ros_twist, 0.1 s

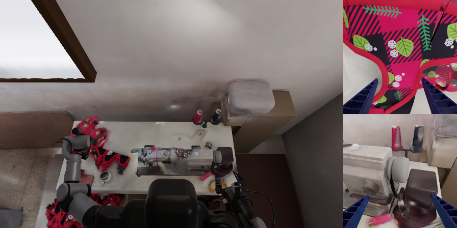R 238 -318 200, 92 25 -30, 26 -96 0, 103. L 413 539 72, 14 22 -97, 99 -13 11, 77. Camera 64 -34 1297, 45 2 -89, 1 -100 -1

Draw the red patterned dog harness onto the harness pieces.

right_twist: {linear: {x: 0.000, y: 0.000, z: 0.000}, angular: {x: 0.00, y: 0.00, z: 0.00}}
right_gripper: {position: 0.103}
left_twist: {linear: {x: -0.013, y: 0.007, z: -0.085}, angular: {x: -0.10, y: 0.05, z: 0.01}}
left_gripper: {position: 0.037}
